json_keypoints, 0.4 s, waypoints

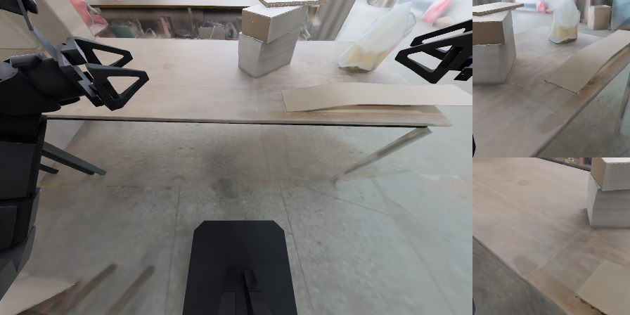R 540 -331 337, 73 64 -26, 66 -75 -2, 99. L 511 231 316, 61 -79 -9, -79 -61 0, 99. Base. Camera 218 24 454, 50 0 -86, 0 -100 0
{"right": {"points": [452.8, -407.7, 367.8, 500.9, -286.3, 338.1, 579.0, -376.0, 336.2]}, "left": {"points": [437.4, 325.6, 326.8, 463.6, 194.6, 316.4, 557.8, 267.7, 316.3]}, "base": [0.0, 0.0, 0.000]}

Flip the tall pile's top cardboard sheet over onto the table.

{"right": {"points": [452.6, -407.5, 379.8, 500.3, -285.8, 350.0, 579.0, -375.8, 348.3]}, "left": {"points": [437.3, 325.5, 338.8, 463.4, 194.5, 328.4, 557.7, 267.5, 328.4]}}
